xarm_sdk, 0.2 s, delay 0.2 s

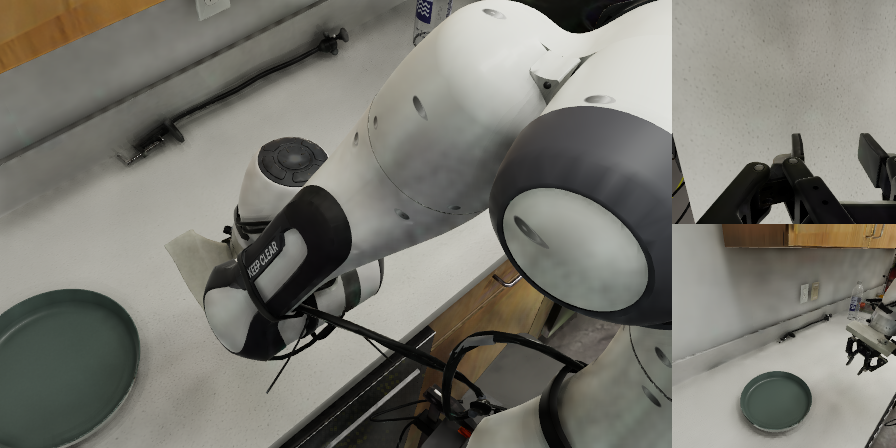R 467 10 303, 25 7 -97, 95 -23 23, 46. Camera 41 302 1113, 42 -46 -78, -74 -67 0
arm.set_servo_cartesian([467.2, 10.2, 302.9, 166.6, -7.0, 78.3])
arm.set_gripper_position(441)

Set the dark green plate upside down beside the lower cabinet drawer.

arm.set_servo_cartesian([471.5, 52.2, 294.8, 165.3, -4.3, 87.8])
arm.set_gripper_position(444)
